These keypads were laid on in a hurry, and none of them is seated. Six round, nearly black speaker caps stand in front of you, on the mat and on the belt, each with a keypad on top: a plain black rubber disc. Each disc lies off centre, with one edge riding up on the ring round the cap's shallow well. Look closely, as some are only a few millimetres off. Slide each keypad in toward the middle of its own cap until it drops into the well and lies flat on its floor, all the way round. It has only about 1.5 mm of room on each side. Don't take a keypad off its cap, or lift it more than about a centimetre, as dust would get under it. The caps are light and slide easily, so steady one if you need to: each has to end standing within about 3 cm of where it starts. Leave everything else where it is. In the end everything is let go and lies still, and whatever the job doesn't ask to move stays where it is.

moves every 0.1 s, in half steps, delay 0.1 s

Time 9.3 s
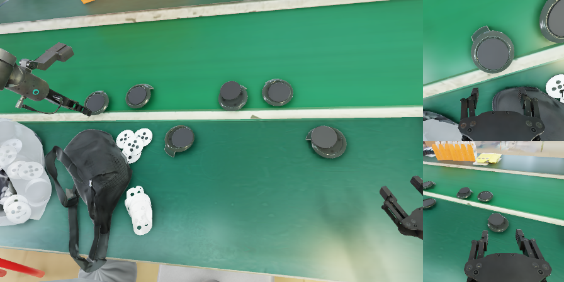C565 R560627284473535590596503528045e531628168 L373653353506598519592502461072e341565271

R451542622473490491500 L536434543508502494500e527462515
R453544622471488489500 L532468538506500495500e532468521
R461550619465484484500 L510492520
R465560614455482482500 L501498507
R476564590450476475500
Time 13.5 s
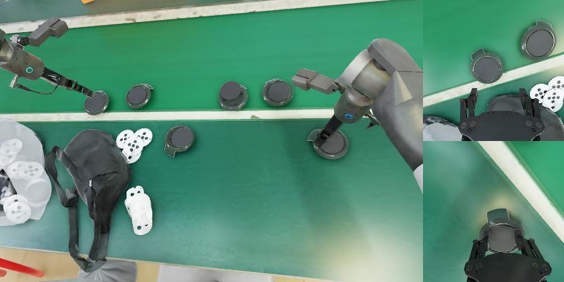C565 R547667319493600506573501569044e571586236 L379644360510597523592500460072e345558274

R553478448523500520500
R565484434527504525500
R561490432525502526500
R538498458514502515500
R516502482
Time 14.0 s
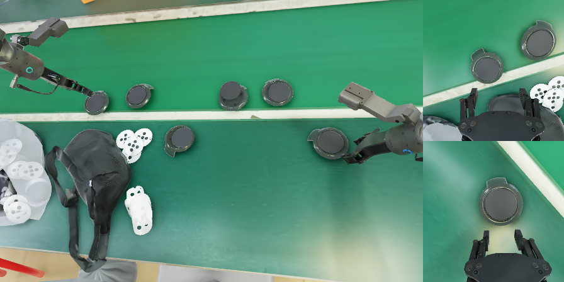C565 R559663307475594525573501569044e576582215 L379644360510597523592500460072e345558274

R493500501
hold
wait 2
R482492522498500497500
R464482545495500494500
R442470578494500489500
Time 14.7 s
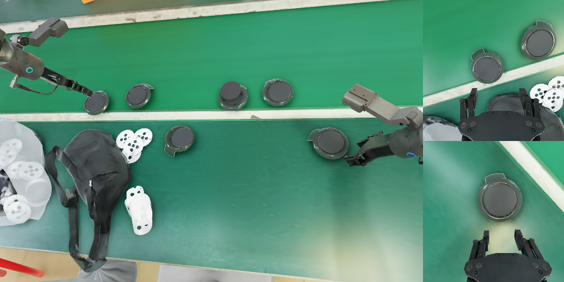C565 R556662310477595523573501568044e575582220 L379644360510597523592500460072e345558274

R434470597493502488500
R423482606493502488500
R427494605492502486500
R426512601492502486500
R429522601492502486500
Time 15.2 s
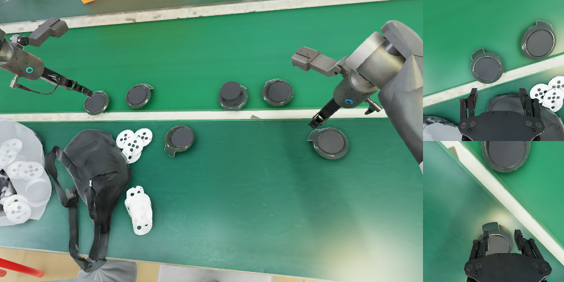C565 R538660335489598516575497566044e566586246 L379644360510597523592500460072e345558274

R451524574493502491500
R470518549495502494500
R496510524498504494500
R496502508
R504498502
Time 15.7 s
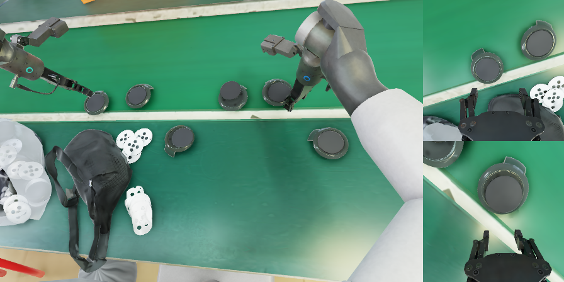C565 R530664346495599512575496566044e554587262 L379644360510597523592500460072e345558274

R502498503
R502498503
R502498503
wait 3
R503508513500482500500
R504520528502464499500
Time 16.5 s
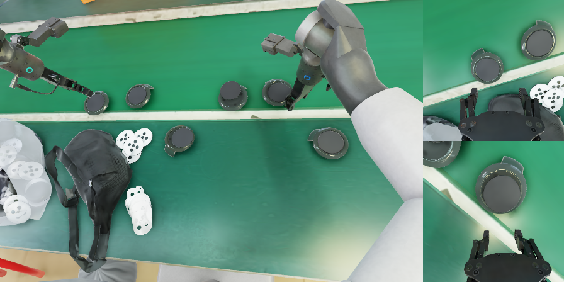C565 R531664347494599513572495570044e553587263 L379644360510597523592500460072e345558274

R500524523500478497500
R494524515
R487518510
R486514508
R487508510
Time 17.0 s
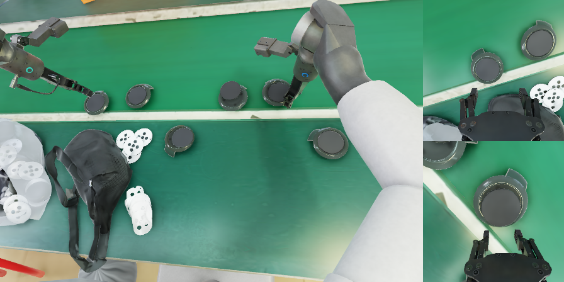C565 R529668352495599513564494576044e548587267 L379644360510597523592500460072e345558274

R485504509
R486502508
R486502508e483490514
R486500508e483488514
R487498510
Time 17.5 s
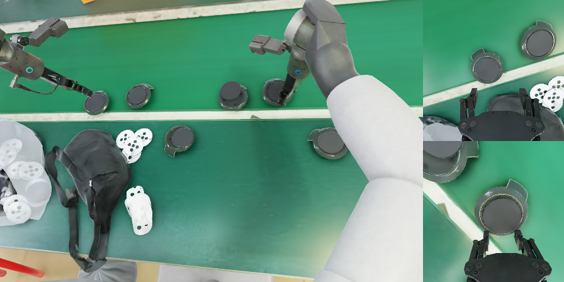C565 R526669354494599512565494576044e544587270 L379644360510597523592500460072e345558274

R486498511
R486498511
R491490505
R497482500
R505472494
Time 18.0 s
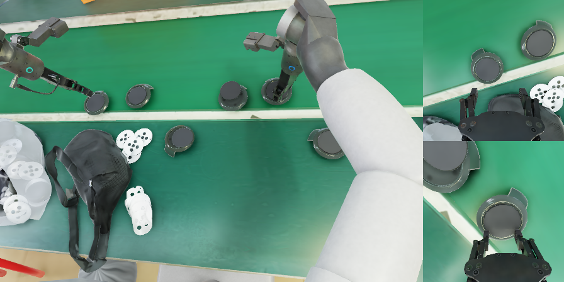C565 R523667356494599512564494576044e542585272 L379644360510597523592500460072e345558274

R513466487
R511476491
R503492498
hold
hold
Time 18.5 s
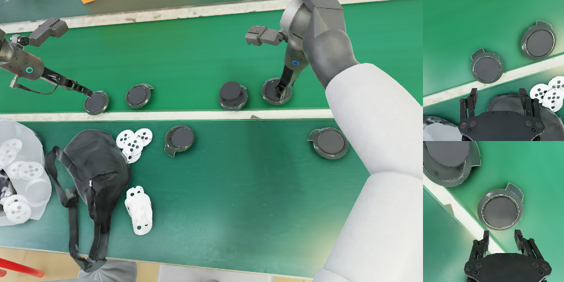C565 R525662355494599513565494576044e544583271 L379644360510597523592500460072e345558274

R470490491504516505500
R442478484506532508500
R405476475513544513500
R385480473517554515500
R376496462520574510500e519482488
R353510442520592510500e506498495
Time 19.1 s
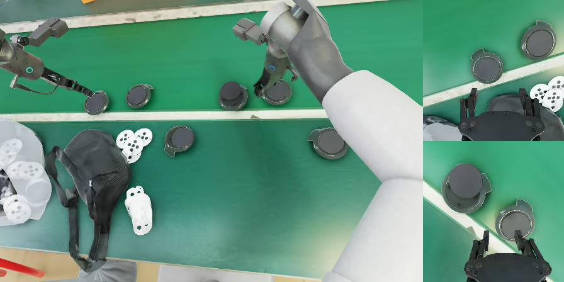C565 R509657357490596526581493558044e547584268 L379644360510597523592500460072e345558274

R361524426513592507500e496510501
R373536406505594506500
R413540395493584501500
R442542390483570498500e489506509
R468536398479552496500e491492507
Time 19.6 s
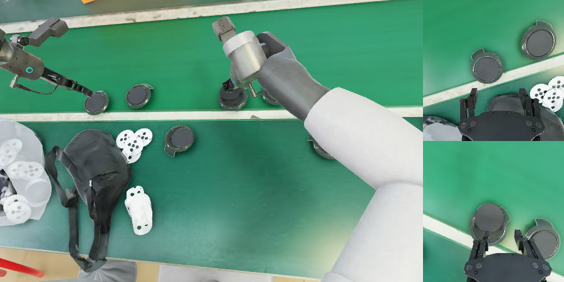C565 R490658356492590543596495527044e547586268 L379644360510597523592500460072e345558274

R492526425481528492500
R499508476494504495500
hold
hold
hold
